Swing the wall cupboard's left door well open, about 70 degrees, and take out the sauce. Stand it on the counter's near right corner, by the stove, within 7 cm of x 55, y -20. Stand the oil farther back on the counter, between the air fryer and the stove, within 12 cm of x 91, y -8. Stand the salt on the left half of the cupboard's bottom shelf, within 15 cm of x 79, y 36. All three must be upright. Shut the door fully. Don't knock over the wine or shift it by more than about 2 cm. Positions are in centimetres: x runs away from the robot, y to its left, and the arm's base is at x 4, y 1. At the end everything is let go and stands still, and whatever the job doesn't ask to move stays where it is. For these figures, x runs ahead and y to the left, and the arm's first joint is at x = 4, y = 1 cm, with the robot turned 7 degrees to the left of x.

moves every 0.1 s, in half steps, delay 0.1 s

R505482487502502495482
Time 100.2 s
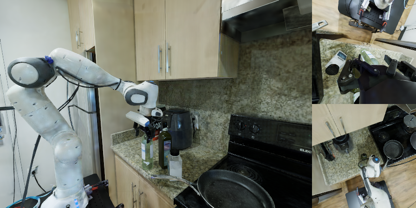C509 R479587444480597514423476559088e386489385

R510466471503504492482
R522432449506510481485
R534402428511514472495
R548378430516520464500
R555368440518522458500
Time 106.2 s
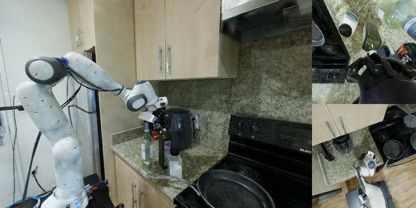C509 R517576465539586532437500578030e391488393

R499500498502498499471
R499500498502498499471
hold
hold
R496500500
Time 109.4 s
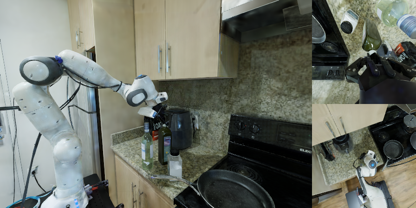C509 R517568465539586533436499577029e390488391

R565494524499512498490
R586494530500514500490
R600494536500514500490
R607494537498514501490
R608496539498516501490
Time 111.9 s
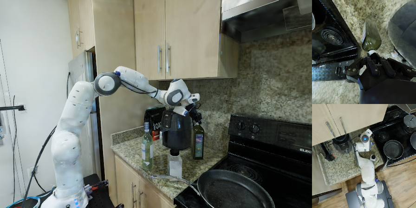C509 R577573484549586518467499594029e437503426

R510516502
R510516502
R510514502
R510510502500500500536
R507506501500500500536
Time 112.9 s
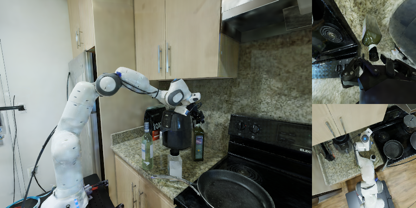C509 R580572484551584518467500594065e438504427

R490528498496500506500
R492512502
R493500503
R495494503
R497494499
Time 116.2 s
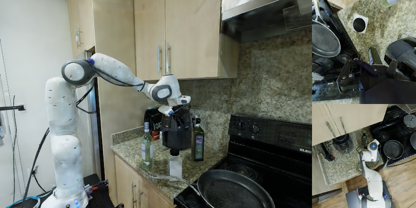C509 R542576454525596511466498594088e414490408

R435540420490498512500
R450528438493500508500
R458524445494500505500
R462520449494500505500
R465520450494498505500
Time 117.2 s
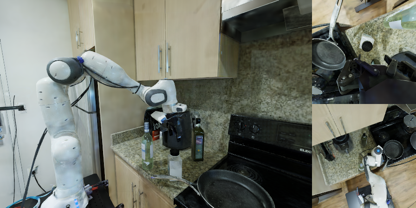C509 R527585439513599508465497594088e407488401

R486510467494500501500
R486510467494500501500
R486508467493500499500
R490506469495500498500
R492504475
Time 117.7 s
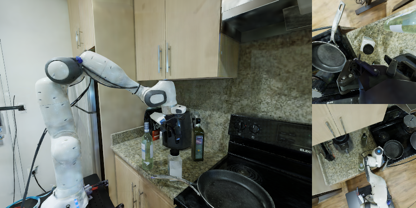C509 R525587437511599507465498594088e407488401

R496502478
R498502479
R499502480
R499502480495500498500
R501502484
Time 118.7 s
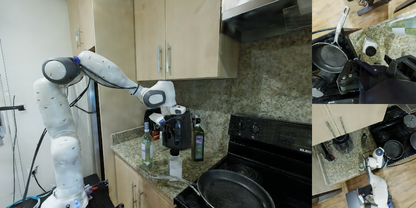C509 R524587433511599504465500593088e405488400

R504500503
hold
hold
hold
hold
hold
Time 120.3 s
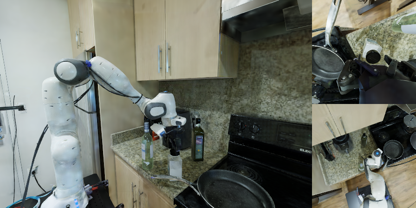C509 R526603434512599502466502594088e412489404

R506518508
R505514506
R505510506504496500460
R503508507504496500460
R503508505504496500460
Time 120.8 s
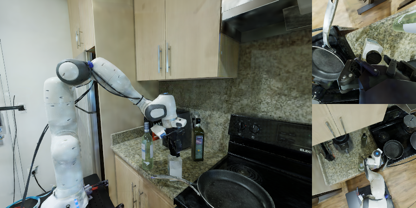C509 R526605434512599502466502594080e414490405

R503508505504496500460
R503506505503496501460
R503504501503498501460
R503504501500498500460
R503504501500500500460
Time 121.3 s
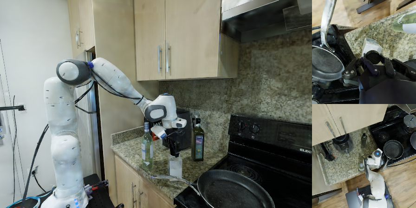C509 R527605435512599505465500594055e414490405

R503504501500500500460
R503504501
R501504502
R501504502
R501504502
R501482502
R501462502
R501444502
R501426502
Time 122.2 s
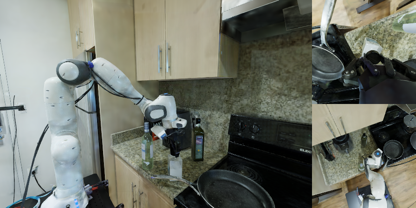C509 R527605435512599505465500593055e414490405

R500426500
R499432498
R496440495
R493446495
R493448495
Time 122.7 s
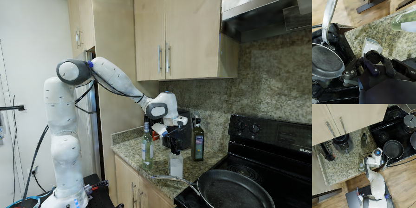C509 R528602436512599505464500593055e413489405

R493448495
R493452495
R493464495
R495480494
R496498497
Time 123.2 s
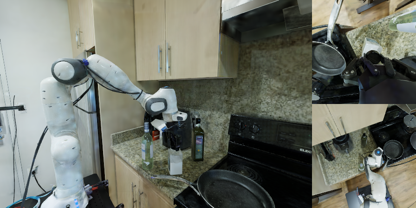C509 R527595435512599505464499593055e410489403

R499508498
R500512500
R502512499
R503510501
R504508500
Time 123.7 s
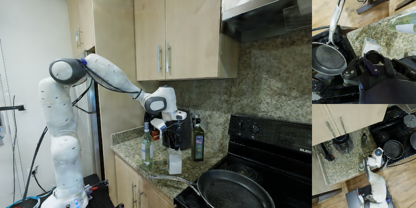C509 R526595435512599505465500594055e409489402

R505506502
R505502502
R507500501
R507498501
R507498501
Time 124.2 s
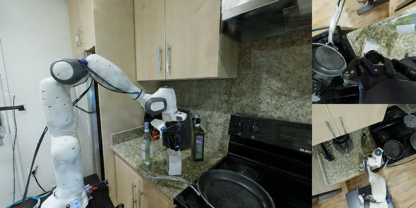C509 R526596435511599504465500594055e410489403

R505498502
R503490521
R502484541500502500490
R501474566
R498466583498504501490
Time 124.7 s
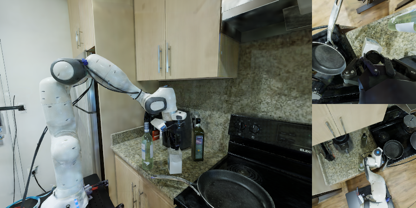C509 R527595437513599505465500594055e410489403

R497462590
R494462589497504504490
R493462586498506505490
R489466583498506505490
R485468583496506506490
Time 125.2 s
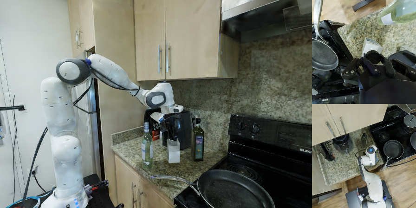C509 R526588455514599506467499594055e410489406

R480472583496504506490
R474476584495504504490
R469480582495504504490
R461486579495506504490
R453490576495506504490
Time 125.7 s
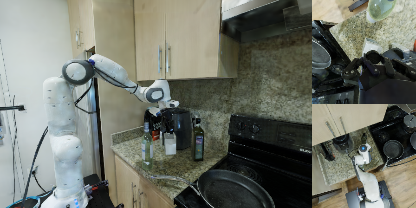C509 R523584471514599506470499595055e411489410

R446496573495504504490
R440500569495504504490
R435506563495504504490
R430510556495504504490
R423516548495504504490
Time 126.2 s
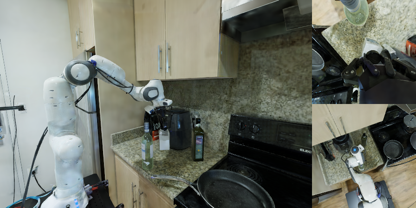C509 R513584486514599505472499596055e410489412

R417522540495504504490
R414526533
R411528528
R409528524
R408526522
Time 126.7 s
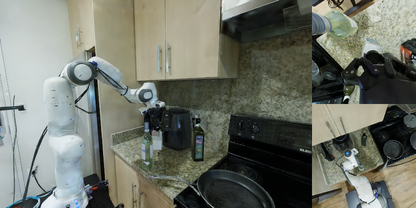C509 R500589496512599503474500596055e408489414

R408528520502502499490
R411528519
R432520506
R446526499
R462528494
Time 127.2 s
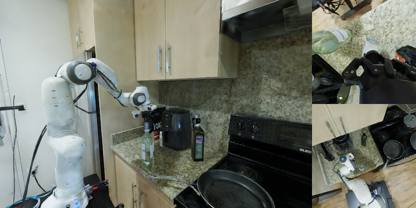C509 R486596503511599503474500597055e406489414

R468532493
R472526493
R477526493
R484522494
R488522494
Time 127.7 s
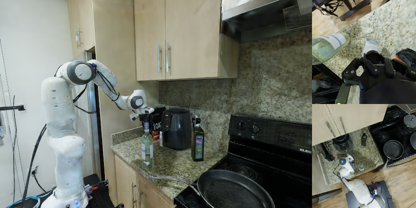C509 R482601503512599504474500597055e405489414

R491522495
R491518495
R491520495
R491520495
R492518497
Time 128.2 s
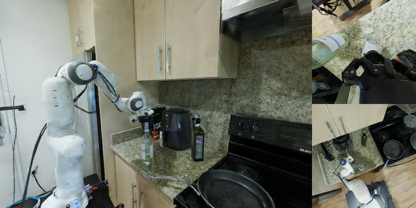C509 R481605503512599504475499597055e406489415

R494514496498502501526
R493512495498502501526
R493512495498500501526
R492512493498500501518
R491514491496500502509
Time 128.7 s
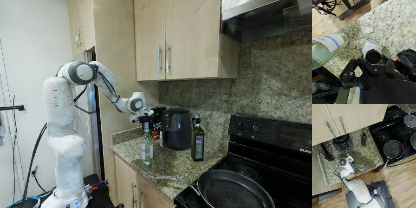C509 R482605504513599505475499597075e406489415

R488514490
R488514490
R489514492
R492510493
R496506495
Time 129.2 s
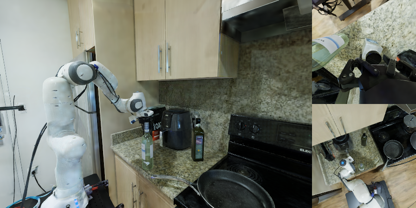C509 R481606503512599504475499597081e406489415

R498502496
hold
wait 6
R498474501
R496450500
R492408497498494496500
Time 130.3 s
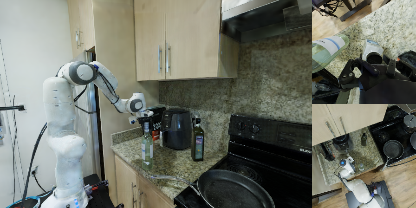C509 R480606502512599503475500597081e406489415

R488372494499490494500
R489358492496476487500
R491358491491462482500
R495378489488454479500
R499398489485450478500
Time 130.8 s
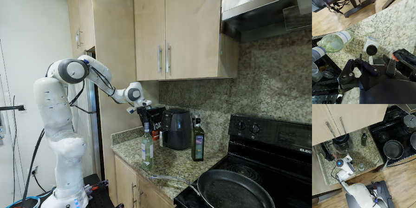C509 R480585502519598501466506594081e399488407

R502414490484448477500
R505422491482446477500
R504424494482446477500
R504422494481448478500
R502420495481448478500
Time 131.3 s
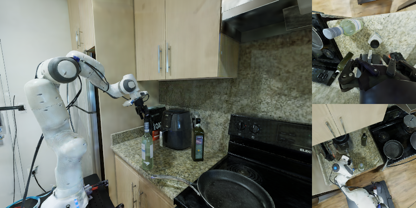C509 R481569500534594499442522579081e394487401

R503420496478448477500
R503420496478448477462
R502420499478448477462
R502422499475448476466
R502422499475448476475
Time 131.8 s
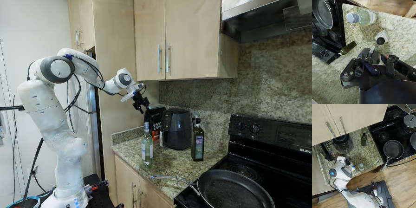C509 R483555499548588499427541555063e390488396

R502422499475450476485
R503422501473450477494
R503422501473450476500
R502424504472450474500
R502424504472452474500
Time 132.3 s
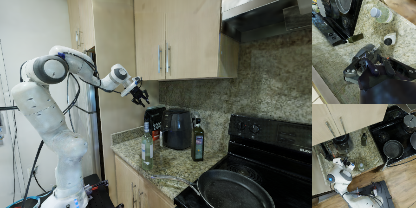C509 R485540499562579502424559526043e387488391

R501424506472452474500
R503424510472452474500
R502424513472452474500
R503424516471452472500
R504426518471452472500
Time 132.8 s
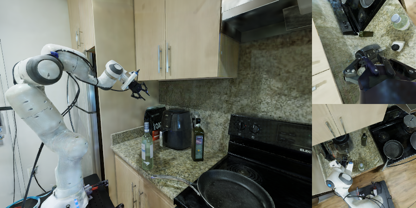C509 R486526498573568505432574496043e385489386

R504426518469452473500
R505426520469452473500
R505426520468452471500
R508426521468454471500
R505426520468454471500
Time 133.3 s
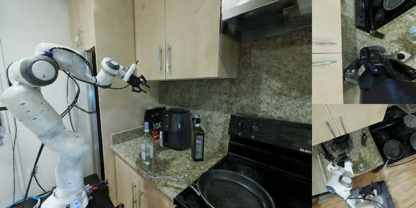C509 R488512499583555513451581466043e383490383

R506426522467456469500
R506426522467456469500
R504426522467456469500
R505428524466458467500
R505426524466458467500
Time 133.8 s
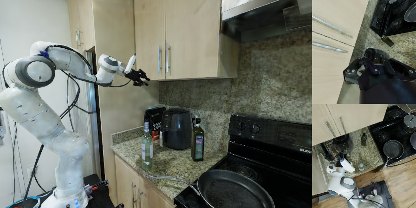C509 R490499500588542522477578442043e382491380

R503428525466460467500
R504426527466460466500
R504426527467460465500
R502426528466462463500
R502426528466462463500
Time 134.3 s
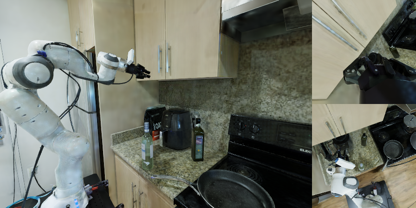C509 R492485502590528533507566425043e383492377

R502426528465464464500
R503424530465464464500
R504424531466464461500
R503422534467464460500
R504424536467466458500
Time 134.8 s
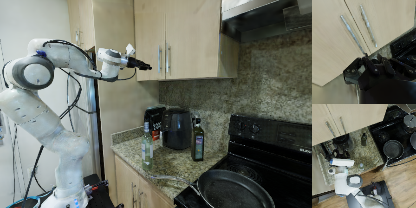C509 R493471504588516544534545417043e386492376

R506424539467468458500
R508422543467468458500
R508424545467468460500
R508426545469470459500
R507438541475474467500
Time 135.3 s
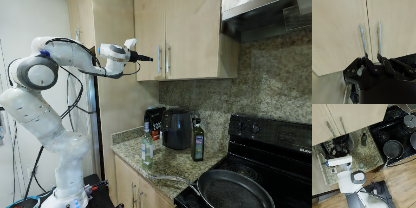C509 R495458507583505556555517418043e390491376

R503448539481478474500
R499464534488484484500
R496478529493486490500
R494486525497490495500
R493492523498490496500
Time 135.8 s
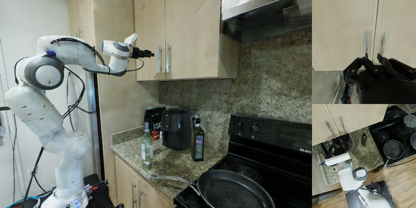C509 R496451509579501561561501421043e394491378

R495492522499490498500
R494492521499490498500
R497494517501492497500
R499496512
R501498506
